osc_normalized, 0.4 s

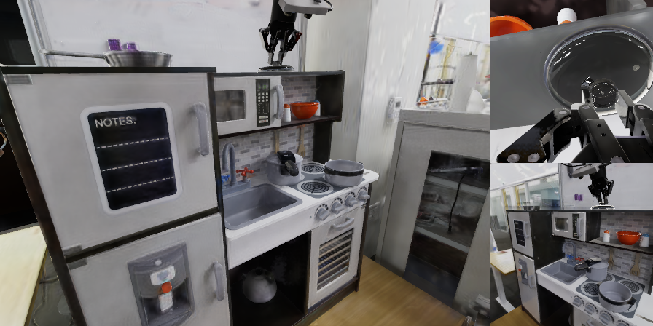R 799 -206 407, 40 -8 -91, 22 98 1, 30. Camera 165 344 331, 80 -52 -31, -56 -83 -4

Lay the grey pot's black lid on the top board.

[-0.002, 0.001, 0.003, -0.006, 0.006, 0.001, -0.14]
